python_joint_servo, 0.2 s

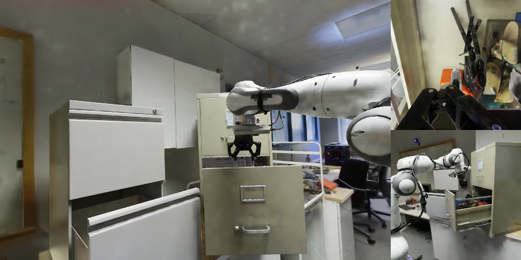R joints -11 2 -2 -79 -5 91 27, 570 -153 412, 14 -11 -98, 64 77 0, 58. Camera 46 514 542, 79 -62 4, -61 -79 -4
arm.servo_j([-0.184, 0.042, -0.039, -1.386, -0.084, 1.580, 0.463])
arm.gripper.move(0.058)

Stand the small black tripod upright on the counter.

arm.servo_j([-0.171, -0.045, -0.029, -1.565, -0.149, 1.772, 0.502])
